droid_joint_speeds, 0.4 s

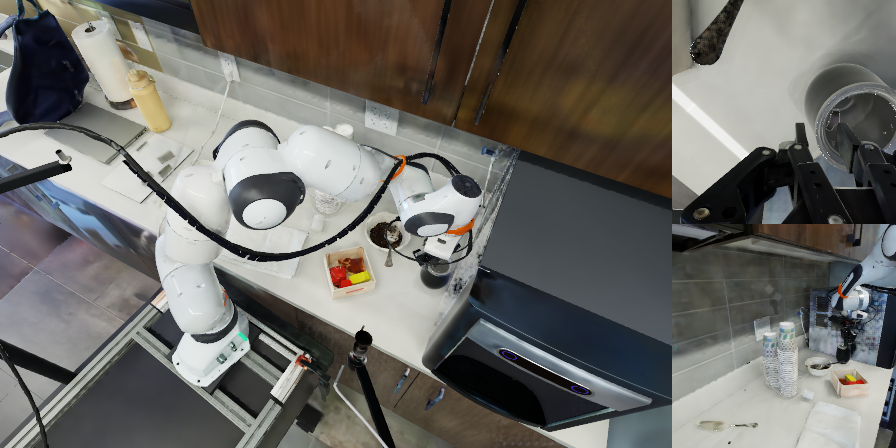R joints -29 22 -13 -111 6 131 81, 455 -407 134, -3 1 -100, 80 -60 -3, 29. Camera -139 -475 1106, 47 31 -82, 56 -83 0

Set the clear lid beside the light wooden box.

[0.00, 0.02, 0.00, 0.00, 0.01, 0.02, 0.00, 0.66]
